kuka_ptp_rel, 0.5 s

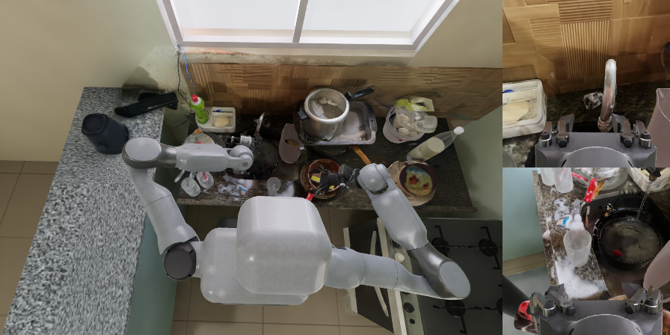R joints 52 -11 -86 122 40 -31 -64, 334 -233 167, 16 59 -79, 97 -26 0, 88. L joints 136 62 -90 -111 -129 -5 -59, 578 23 171, 77 -13 -62, -17 -99 -1, 57. Camera 13 9 1197, 35 1 -94, 3 -100 -1

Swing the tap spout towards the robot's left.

R: GRIP(89.4)
L: PTP_REL {A1 -0.43, A2 -2.01, A3 0.79, A4 -0.29, A5 0.78, A6 0.76, A7 1.43}
L: GRIP(56.7)
